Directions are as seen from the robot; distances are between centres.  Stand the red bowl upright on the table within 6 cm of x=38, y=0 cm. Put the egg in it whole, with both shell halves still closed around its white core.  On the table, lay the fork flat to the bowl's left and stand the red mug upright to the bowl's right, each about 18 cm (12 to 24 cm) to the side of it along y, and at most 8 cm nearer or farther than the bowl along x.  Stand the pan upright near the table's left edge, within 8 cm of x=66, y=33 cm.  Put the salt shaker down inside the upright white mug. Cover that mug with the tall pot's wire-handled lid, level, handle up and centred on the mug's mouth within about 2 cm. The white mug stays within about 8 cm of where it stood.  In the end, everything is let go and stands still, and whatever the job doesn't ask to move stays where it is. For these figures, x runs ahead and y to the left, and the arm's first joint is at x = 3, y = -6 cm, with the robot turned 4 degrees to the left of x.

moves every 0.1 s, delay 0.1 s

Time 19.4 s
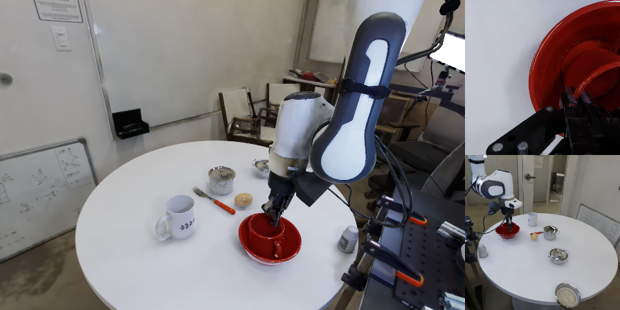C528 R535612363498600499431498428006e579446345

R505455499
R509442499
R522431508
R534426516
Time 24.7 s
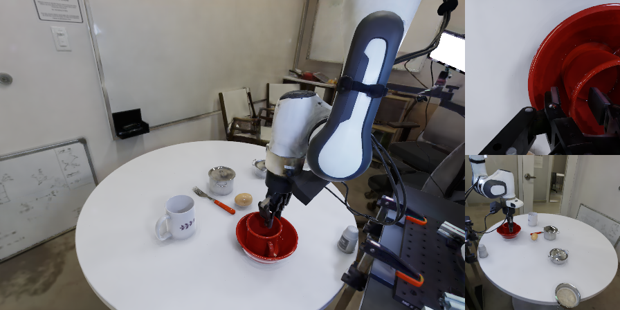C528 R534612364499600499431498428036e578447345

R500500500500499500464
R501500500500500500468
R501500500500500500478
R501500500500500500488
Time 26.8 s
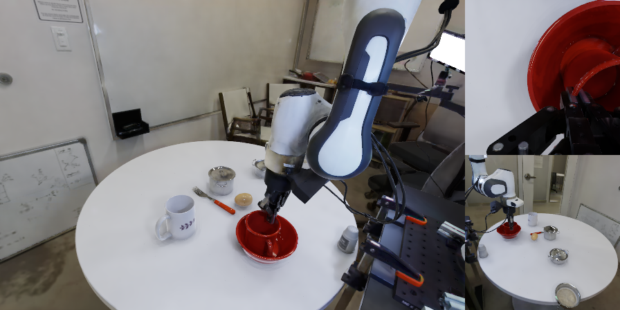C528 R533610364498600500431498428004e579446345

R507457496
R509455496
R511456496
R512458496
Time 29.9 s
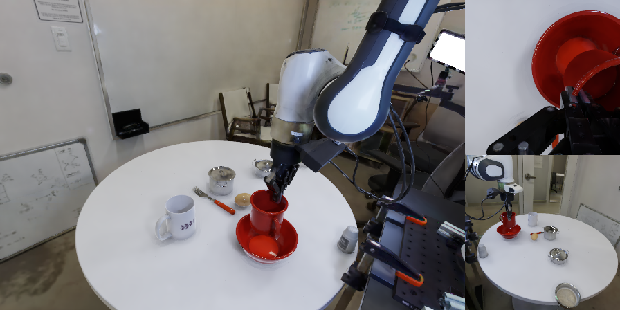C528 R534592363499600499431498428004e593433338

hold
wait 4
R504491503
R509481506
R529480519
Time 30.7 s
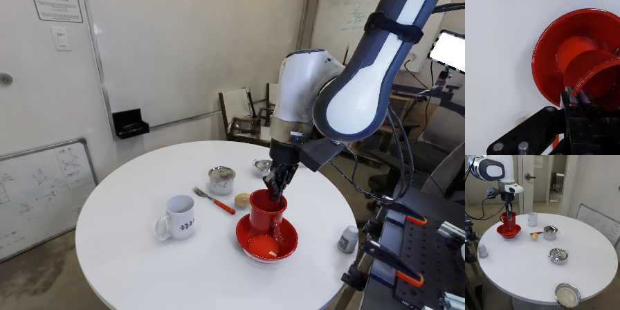C528 R534592364499600499431498428004e593433339

R549481530
R567487537
R576492539
R576495538
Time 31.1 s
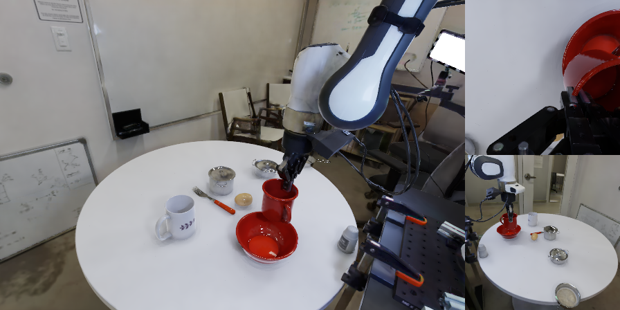C528 R545589374499600499430498428004e599431340

R573497538
R571500537
R569502538
R567509537
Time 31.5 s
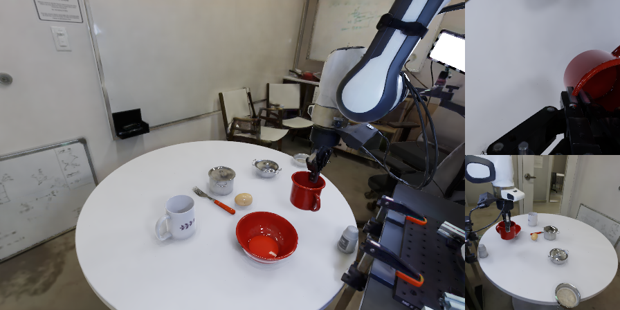C528 R570591389500600498430498428004e608430345

R565515537
R556532532
R547546527
R527552517
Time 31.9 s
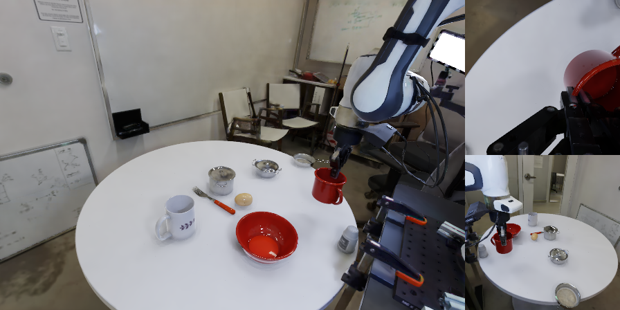C528 R588595399499600499430499429004e613433352

R511553510
R500543505
R496533504
R496519504
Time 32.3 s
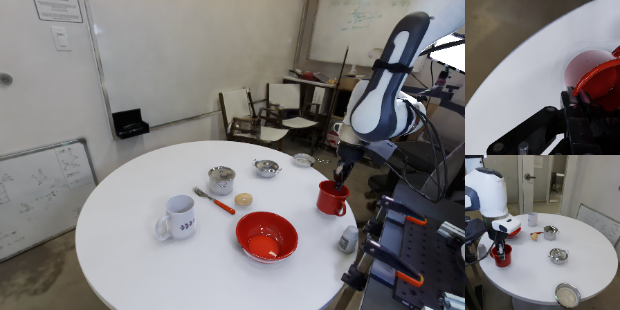C528 R594610401499600498430498429004e612442365

R497508504
R497502503
R497499502
R498499501
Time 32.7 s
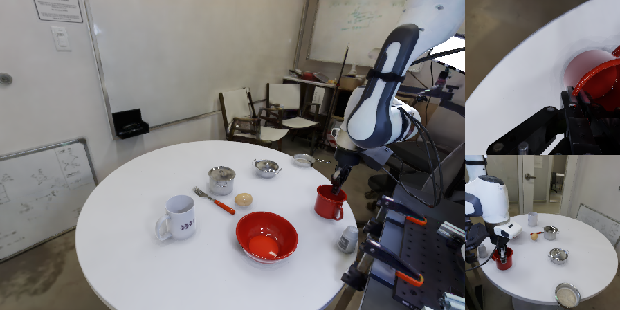C528 R594612402499600498430498429004e611446368

hold
hold
hold
hold
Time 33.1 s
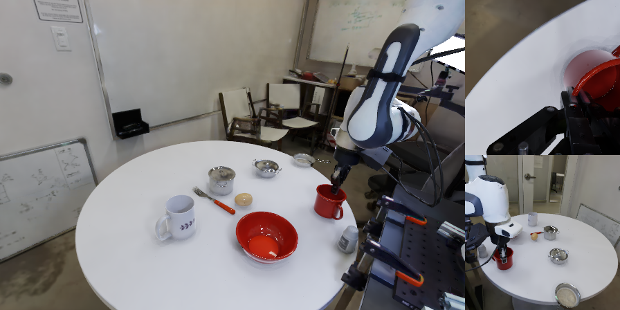C528 R593612403499600499431498427004e610446368

hold
hold
hold
R500500498500501500530
R500499498500501500530
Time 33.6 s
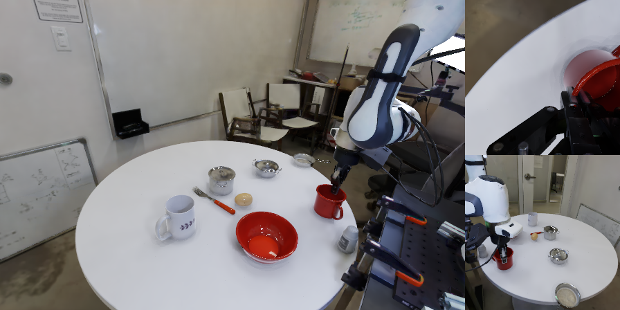C528 R593612403499600499432498427007e610446368

R500499498500501500527
R500499498500501500517
R500491499500500500508
R500482499
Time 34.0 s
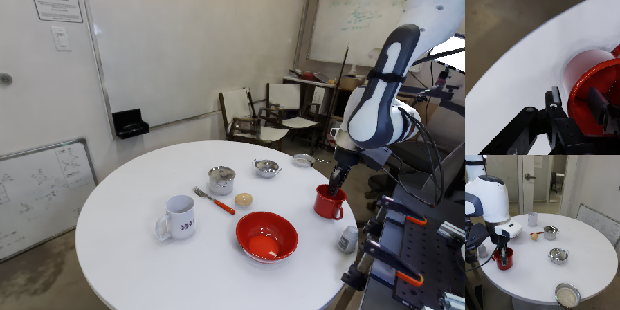C528 R593612402499600499431498427035e610445368

R500469502
R500458504
R498452521
R495449537
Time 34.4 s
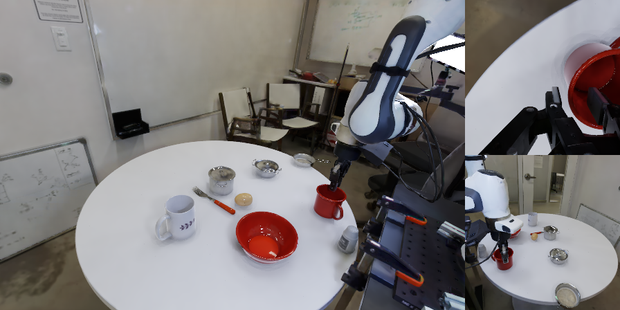C528 R592605405498600501431499427035e612441364

R493459557499500499500
R491470570
R489486577499499498500
R486498579
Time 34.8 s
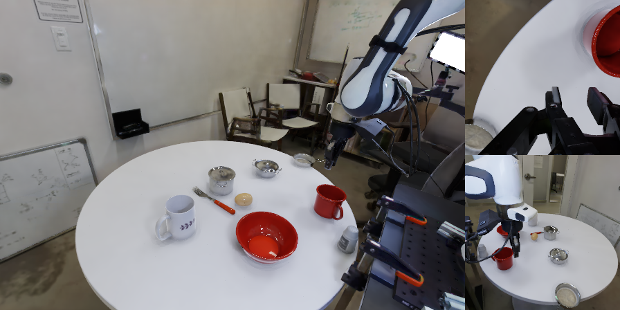C528 R590594423500600503430502429035e615438361

R485509581498498498500
R486516583498498498500
R487522584498497498500
R487526585498497499500
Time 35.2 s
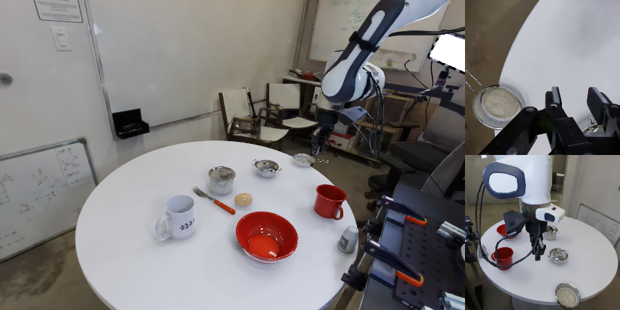C528 R586593443501600504429504429035e613444367

R487537577498497499500
R489547570497497499500
R493551549497497499500
R496552531497497500500
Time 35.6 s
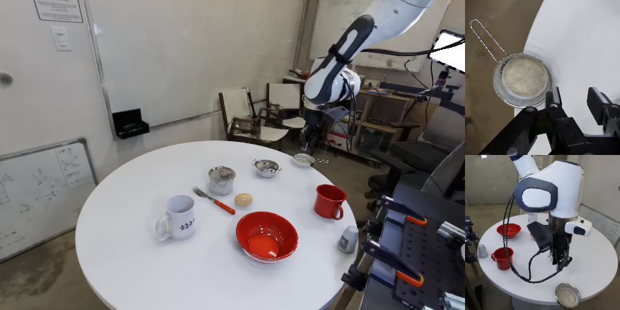C528 R583601463502600505430505429035e611457378

R498537517497498500500
R499522510497498500500
R499508509498498500500
R500501507
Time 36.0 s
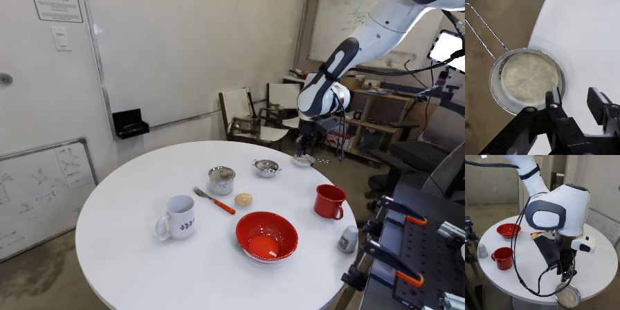C528 R582612468503600504430505429035e609468383

R500499504498498500500
R501501502498498500500
R501502501498498500500
R501502500
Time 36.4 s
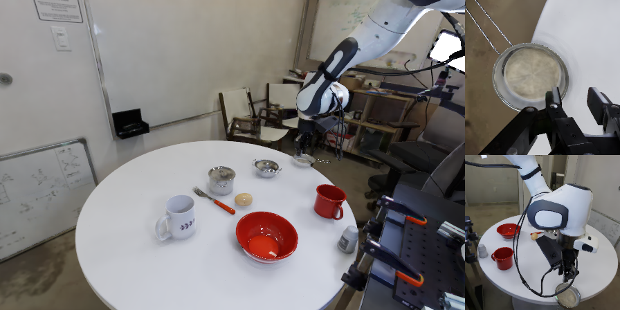C528 R582611469503600504431505428035e609469384

R501502500
hold
hold
R498500499
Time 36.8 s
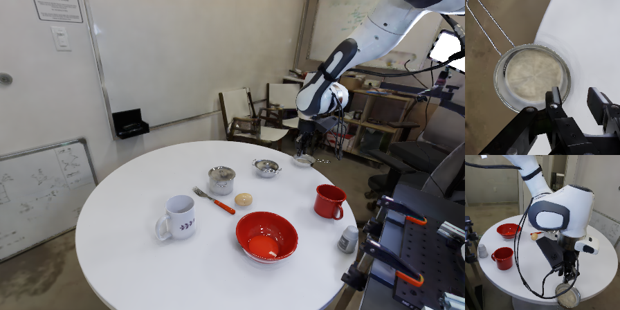C528 R583612469504600503432505427035e609470384

R497500499
R497499499
R498499499
hold
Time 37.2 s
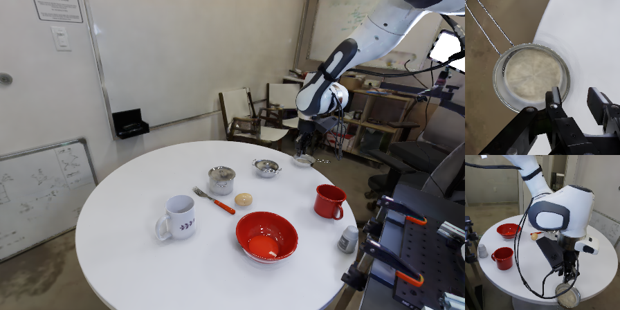C528 R583612469503600503432504427035e609470384

hold
hold
R500510500
R500518500
R500519501
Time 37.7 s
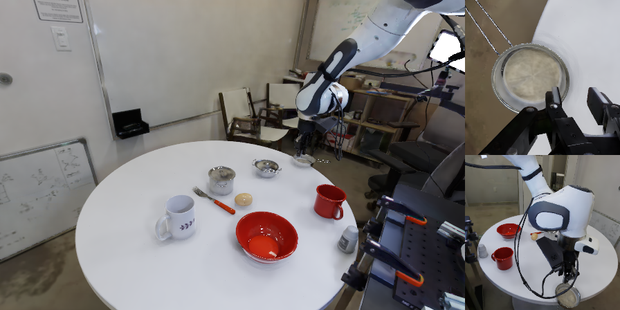C528 R582613469503600502431504428035e609470385

R500522502
R500520504
R500519506
R499516507
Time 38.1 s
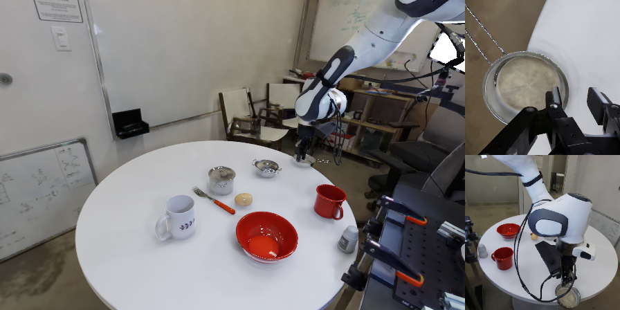C528 R583619468503600500431502428035e609474386

R499514507
R499513507
R499512507
R499512506
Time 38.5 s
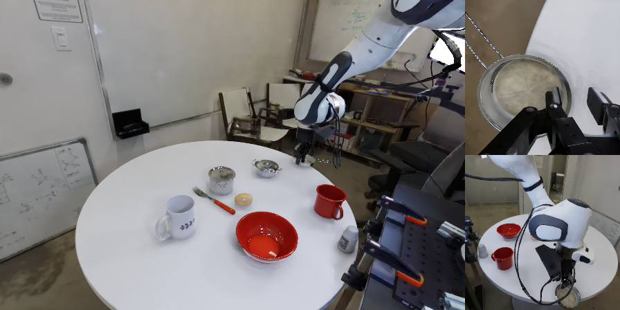C528 R583622468503600500431502428035e609477387

R499511506
R499508506
R499506506
R500504506
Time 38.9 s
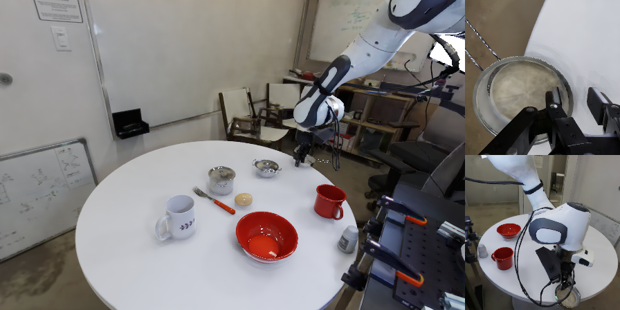C528 R583624468503600500431502428035e609479387

R500503506
R500502505
R500502505
R500502504
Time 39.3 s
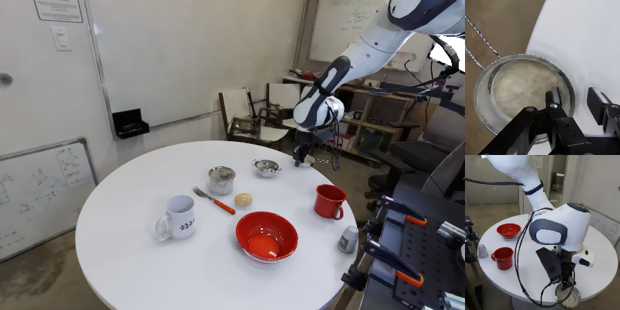C528 R583624469503600501431503428035e609479388

R501502502
R501501501
hold
hold
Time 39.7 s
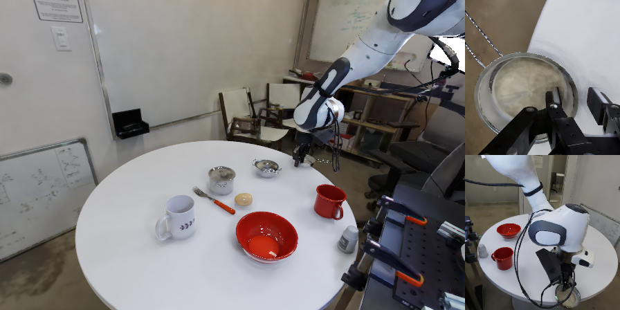C528 R583625469502600503431503428035e609480388

hold
hold
R500499500500500500466
R500499500500500500466
R500499500500500500470
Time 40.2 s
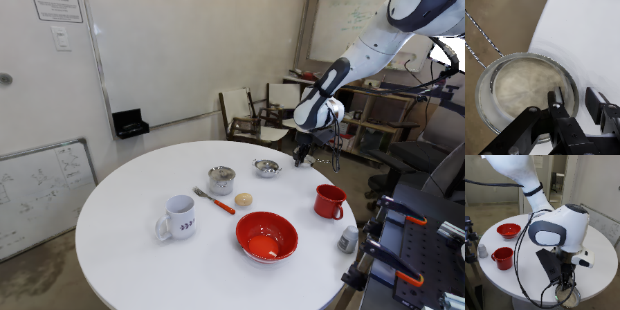C528 R583625470502600503431503428026e609480388

R500499500500500500480
R500499500500500500490
hold
hold
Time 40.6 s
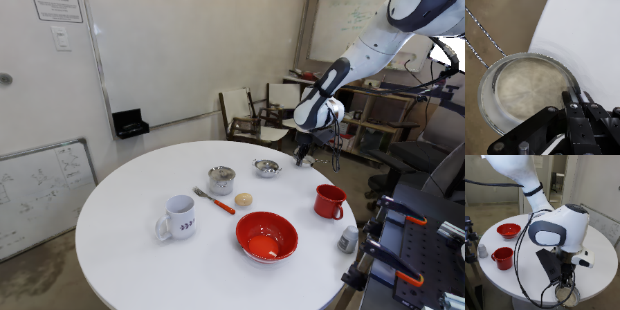C528 R583625470502600503431503428003e609480388

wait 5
R497496497
R495492494
R488483488
R483474481
R474462468499500500498
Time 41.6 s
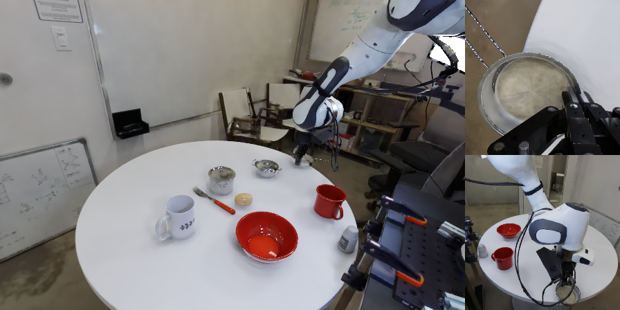C528 R580624469502600503432504427003e607478387

R467453457
R460448447499496499498
R458448440499492499498
R457451435499488499498
